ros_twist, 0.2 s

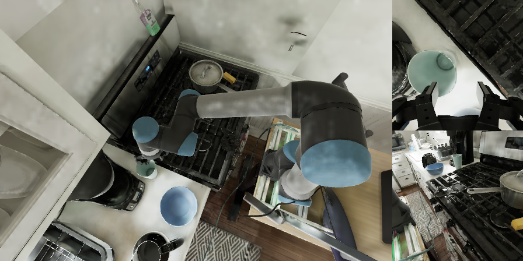R 551 254 185, 8 8 -99, -68 -72 -11, 50. Camera 297 397 967, 16 -39 -90, -92 -39 0

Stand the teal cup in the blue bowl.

twist: {linear: {x: 0.009, y: 0.021, z: -0.019}, angular: {x: 0.04, y: -0.01, z: -0.50}}
gripper: {position: 0.050}
